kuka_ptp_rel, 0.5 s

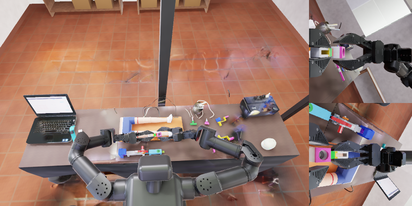R joints -93 -81 108 -134 -35 2 27, 371 -54 202, 21 81 -54, 88 8 47, 42. L joints -92 49 -136 -94 39 -55 -1, 373 -5 184, 11 -99 -4, -88 -8 -47, 18. Camera -82 -1 1339, 53 -2 -84, -4 -100 0

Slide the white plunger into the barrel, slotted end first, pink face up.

R: PTP_REL {A1 0.27, A2 0.81, A3 0.14, A4 0.26, A5 0.09, A6 0.18, A7 -0.69}
R: GRIP(41.3)
L: GRIP(4.3)
